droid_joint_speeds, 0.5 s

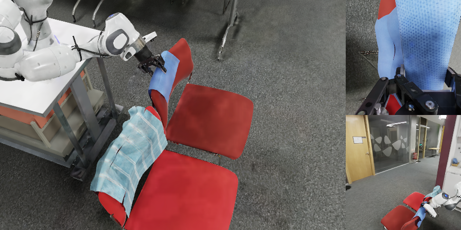R joints 103 -93 -113 -139 -143 118 158, 544 102 747, 58 4 -82, 81 13 58, 64. Camera 938 -782 1705, -21 56 -80, 94 35 0

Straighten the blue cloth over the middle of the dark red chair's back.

[0.27, 0.10, 0.18, 0.18, 0.61, -0.21, -0.06, 0.39]
